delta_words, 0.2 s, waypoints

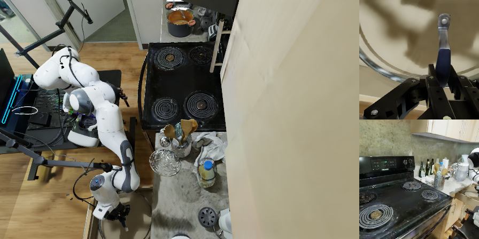R -330 1189 -16, 14 89 -43, 94 2 34, 20. Camera 1117, -1 90 44, 100 1 0

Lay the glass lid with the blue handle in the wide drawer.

R left 6 down 15 near 8 tipnear 1 cw 1 tipright 1 close 20
